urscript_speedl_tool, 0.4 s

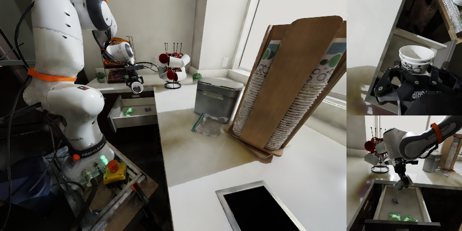R -304 340 913, 21 93 -30, -86 3 -52, 76. Camera 412, 0 55 84, 100 -1 0

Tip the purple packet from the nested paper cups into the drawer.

speedl(in_tool([-0.104, 0.014, 0.231, -0.02, -0.74, 0.03]), a=5)
rq_move(70)
